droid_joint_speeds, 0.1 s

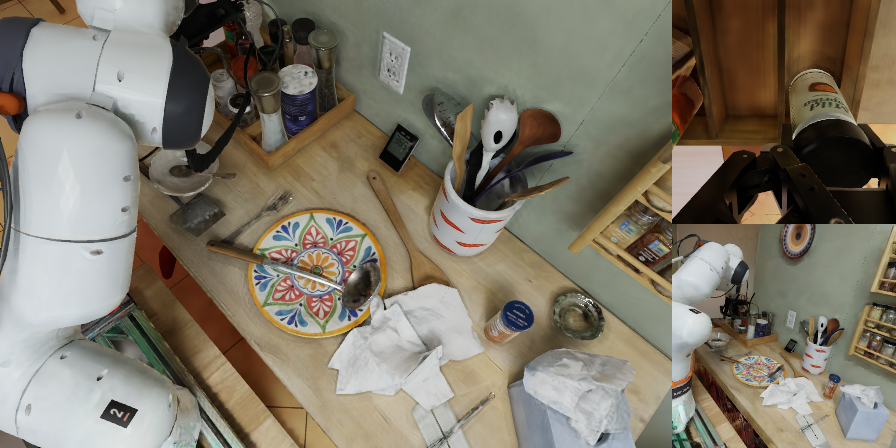R joints 28 45 27 -80 -15 129 -36, 492 587 93, 0 18 -98, -100 -1 0, 50. Camera 157 -259 824, 34 35 -87, 73 -69 1

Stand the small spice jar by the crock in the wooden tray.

[0.00, 0.00, 0.00, 0.00, 0.00, 0.00, 0.01, 0.20]
